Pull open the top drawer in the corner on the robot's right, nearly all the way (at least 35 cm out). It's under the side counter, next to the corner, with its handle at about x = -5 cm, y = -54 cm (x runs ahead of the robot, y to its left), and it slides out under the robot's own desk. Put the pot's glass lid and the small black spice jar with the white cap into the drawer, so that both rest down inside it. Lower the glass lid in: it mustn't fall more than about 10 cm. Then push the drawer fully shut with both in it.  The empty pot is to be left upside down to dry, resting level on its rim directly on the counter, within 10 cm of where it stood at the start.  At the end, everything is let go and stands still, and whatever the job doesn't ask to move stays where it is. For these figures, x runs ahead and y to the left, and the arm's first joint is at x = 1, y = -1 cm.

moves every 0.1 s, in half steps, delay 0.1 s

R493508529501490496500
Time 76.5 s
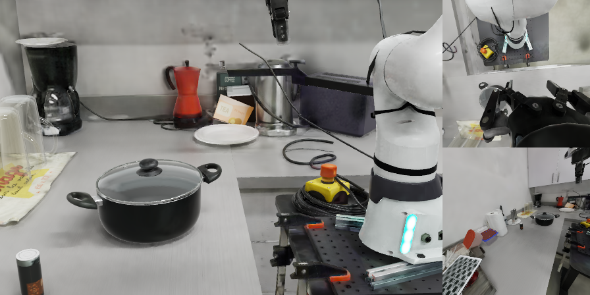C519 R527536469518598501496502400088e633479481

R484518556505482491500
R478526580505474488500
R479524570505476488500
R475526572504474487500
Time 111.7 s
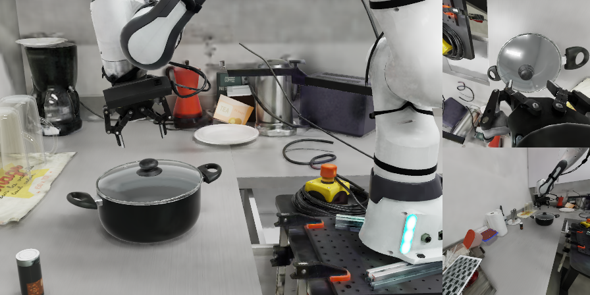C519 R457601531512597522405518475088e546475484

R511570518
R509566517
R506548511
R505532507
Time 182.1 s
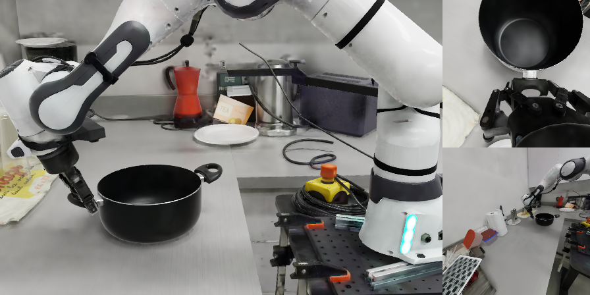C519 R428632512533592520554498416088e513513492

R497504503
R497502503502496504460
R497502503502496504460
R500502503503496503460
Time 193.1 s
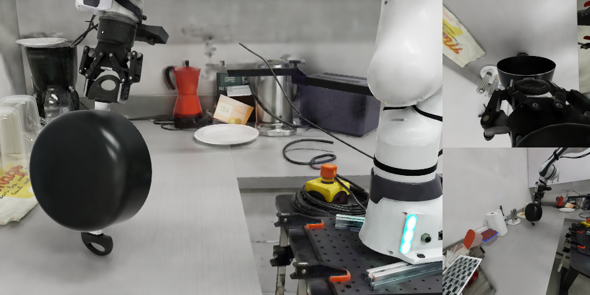C519 R442570506482594471587501450084e561470490

R504516493
R501516493
R500516494
R500516494
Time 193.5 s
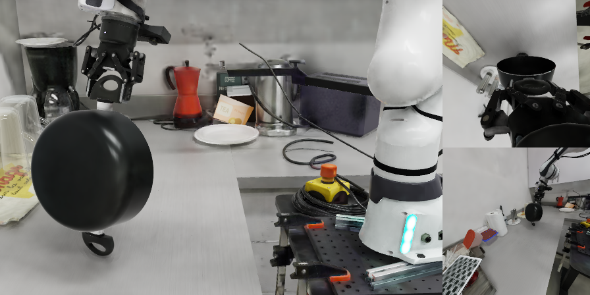C519 R442570506482594472586502450084e562469490

R500516494
R500516494
R500516494
R500516494
R500516494
R500516494
R514514521496498499490
R527514547493498499490
R535512562493498499490
R543520575493500499490
R543526575493500499490
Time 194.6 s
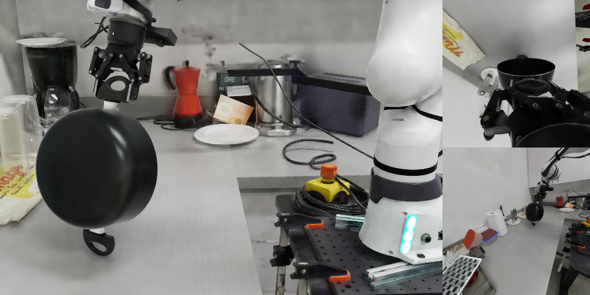C519 R446572512481593470586501450084e563469491

R543528572493498502490
R532522554493498502490
R528526553493498502490
R525530556493498502490
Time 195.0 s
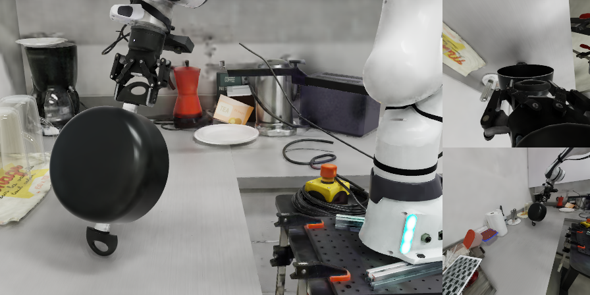C519 R453576524480592467586500448084e564469493

R527536563492498500490
R518530554492498500490
R516536556492498500490
R514540556492498503490
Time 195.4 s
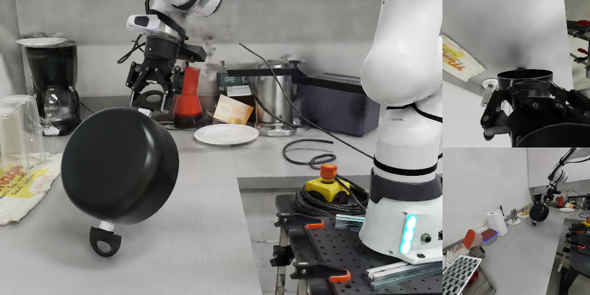C519 R460582532480591465585499448084e563470497

R514546562492498503490
R508536553493498502490
R506542555493500502490
R502544557492498503490
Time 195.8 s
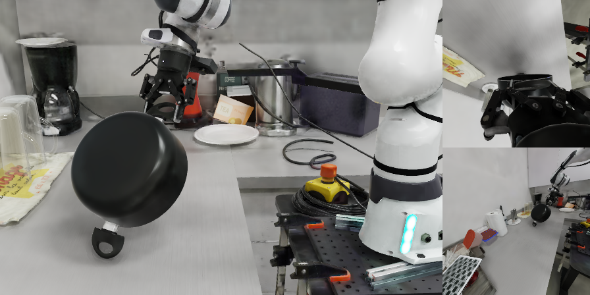C519 R466591540479590461585497447084e561472502

R501548564493498505490
R494538560493498505490
R490544561495498506490
R488548563495498506490
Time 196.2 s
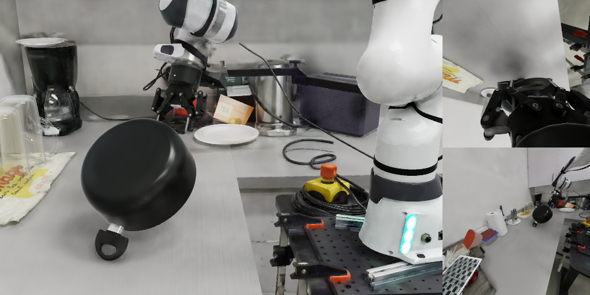C519 R471600546480588458584494447084e558475507

R490556567493498505490
R484546561496500504490
R484552561496498504490
R481558562496498504490
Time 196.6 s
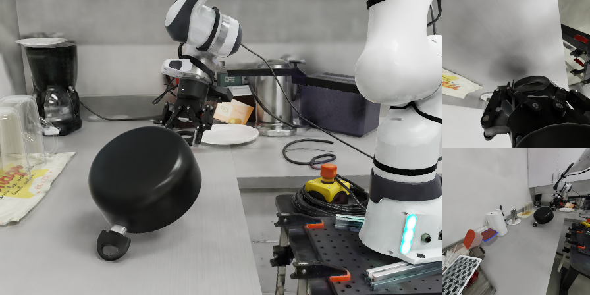C519 R475609551480587454584492447084e555480514

R483564563495498506490
R483574563495498506490
R483580563495498506490
R481582562495498506490
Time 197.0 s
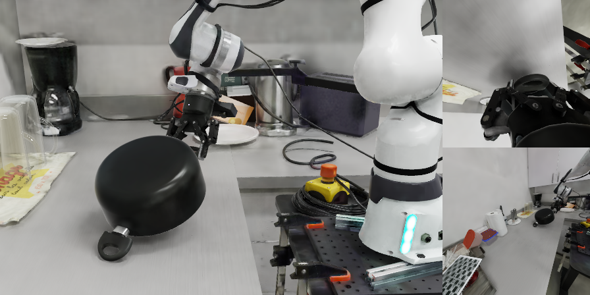C519 R478620556480585451584489447083e552486522

R478584559496498507490
R474580555496496507490e463578555
R471572552499496507490e467574548
R468544547502498507490
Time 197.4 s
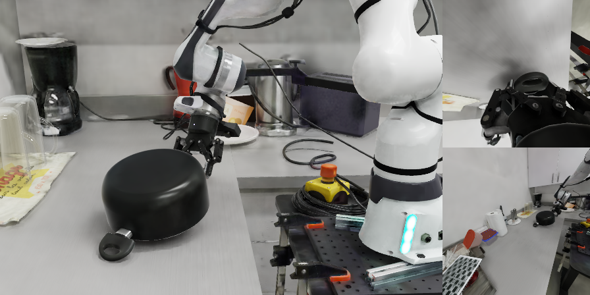C519 R481634559480582447585487448083e549495530

R466534542502498507490
R465526541502498507490
R466524540502498507490
R468522538502498507490
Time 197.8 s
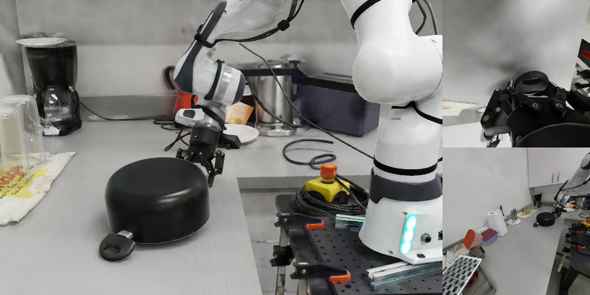C519 R481642561480581445585487449083e546501534

R469516537502500507490
R469512537502500507490
R467510535503500506490
R467508535503500506490
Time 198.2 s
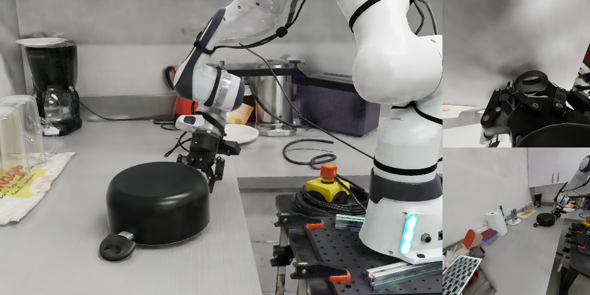C519 R481646561480581445586487450083e545504536

R467510535503500506490
R470510535503500506490
R470504535503500506490
R470500535503500506490
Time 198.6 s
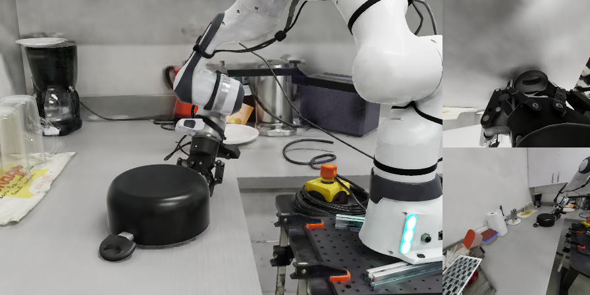C519 R481648561480580444586487450083e545506537

R469494534503502506490
R470494532503502506490
R470494532503502506490
R470494532503502506490
R472494531503502506490
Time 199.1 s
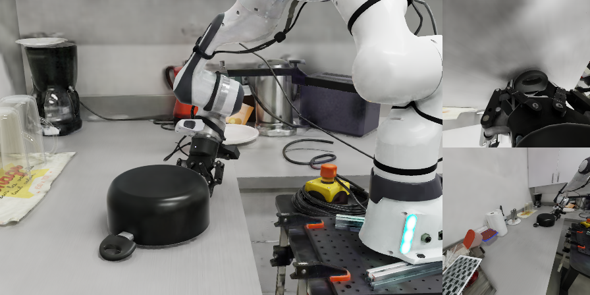C519 R480649562479580444586488451083e544507537

R477494525
R484494515
R492494506
R497494497
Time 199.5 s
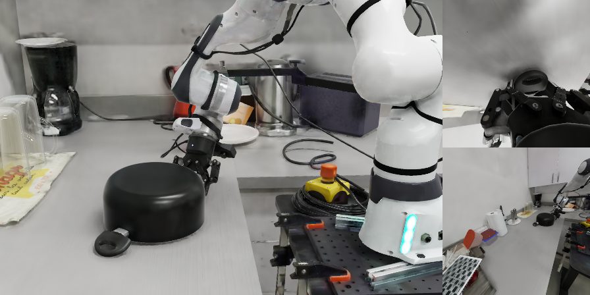C519 R477649566477581446586491450083e544509538

R500494494
R501494493
R501494493
R501494493
R501494493
R503496494
R503496494
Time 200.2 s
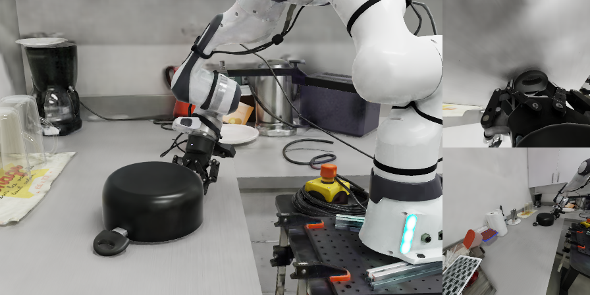C519 R477648566477581446586491450083e544509538

R503496494
R503496497
R503496497
R504498498
R504498498
R504498498501500499514
R504498498501500499505
R504498498501500499505
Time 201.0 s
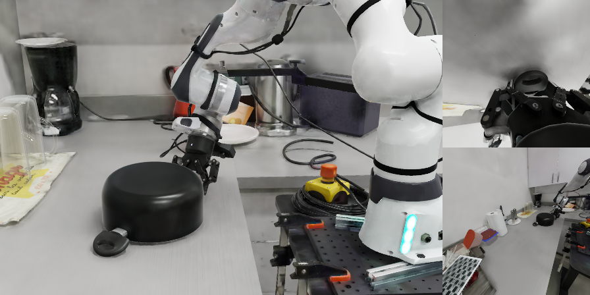C519 R477648566477580445586490450083e544509538

R504498498501500499505
R503502500
R506510500
R506514500
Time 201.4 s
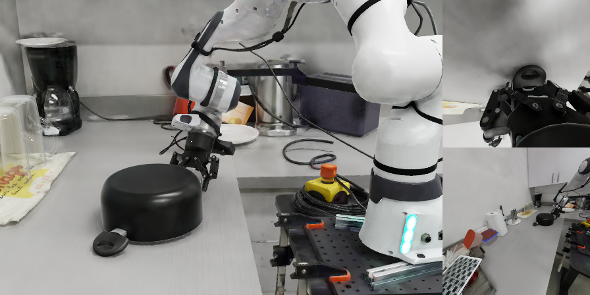C519 R477646566477580445586490450088e545508538

R504516501
R503514503
R502514504
R500512506
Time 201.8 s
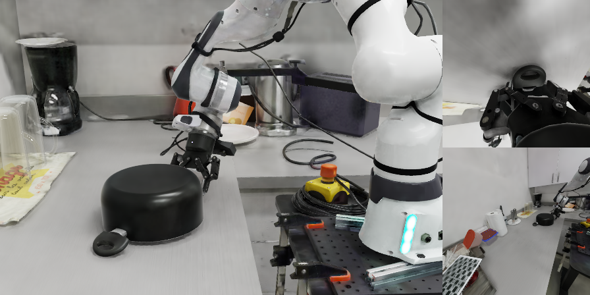C519 R477647565477580445586490450088e545508538

R504494517
R508474527
R511456538
R514438543
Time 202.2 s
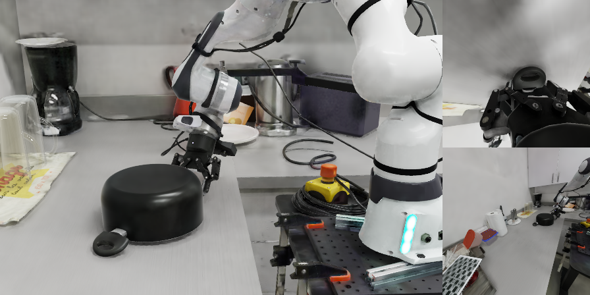C519 R478647566477581446586490449088e545507538

R514418540504496498500
R514406535508496497500
R511386526518496495500
R512370517527496495500
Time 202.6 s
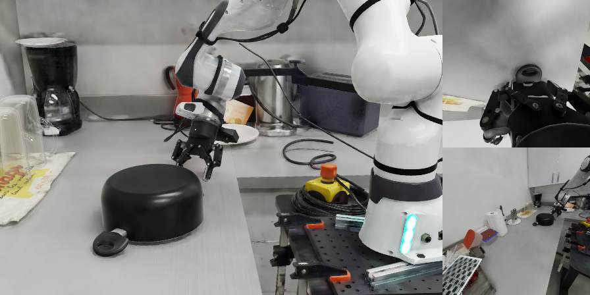C519 R479638573476583449585493449088e547502536

R516358504535494492500
R517352496541494491500
R517390491529496492500
R518430487518498495500
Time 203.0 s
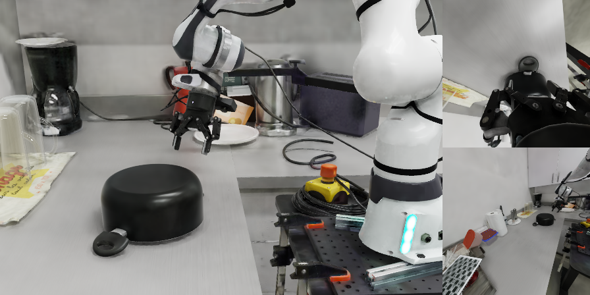C519 R478620576479590462586499450088e551490527

R521470492510500495500
R520496499506500497500
R516502504
R510500504
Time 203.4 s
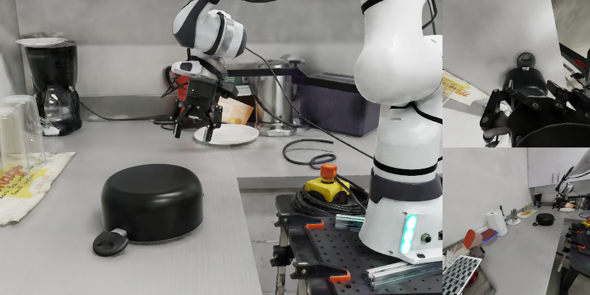C519 R480614574480592466586500450088e553484521

R503494503
R499492501
R497492500
R497494500
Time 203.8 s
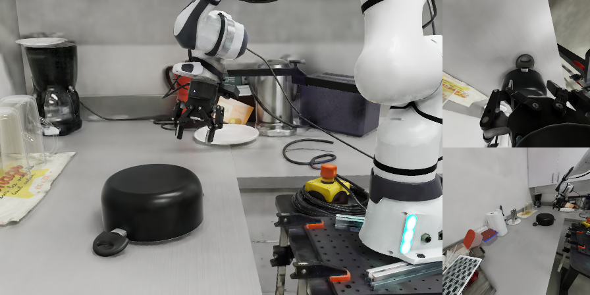C519 R481614574481593467587500450088e553484520

R500496500
hold
hold
hold
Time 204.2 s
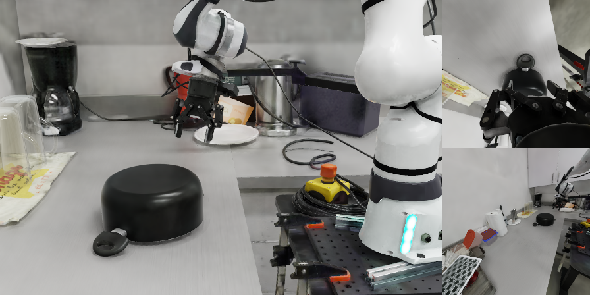C519 R480614575481593468587501450088e553484520

hold
hold
hold
hold
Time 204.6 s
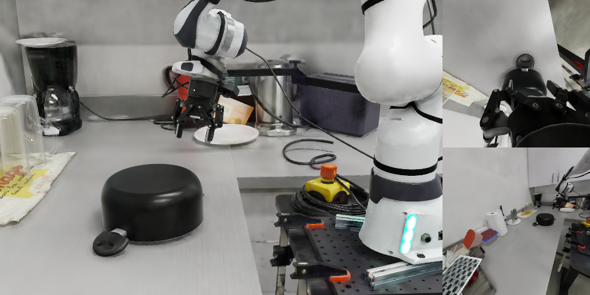C519 R481614575481593468587500450088e553484520

hold
hold
hold
hold
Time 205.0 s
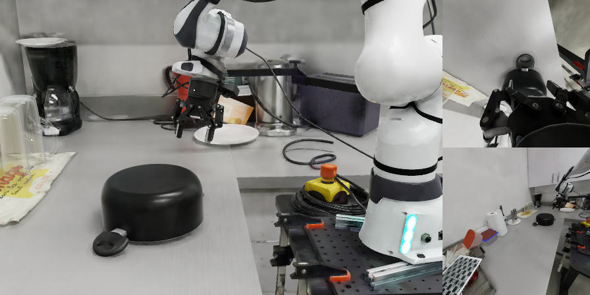C519 R481614575481593468587500450088e553484520

hold
hold
hold
hold
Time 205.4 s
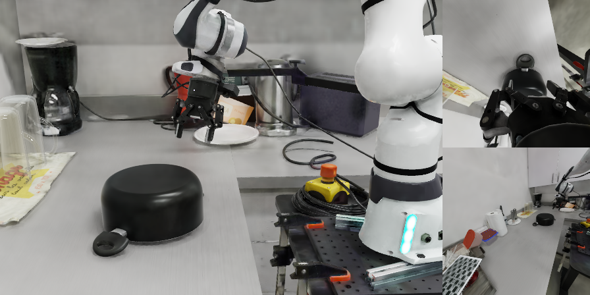C519 R481614575481593468587500450088e553484520

done
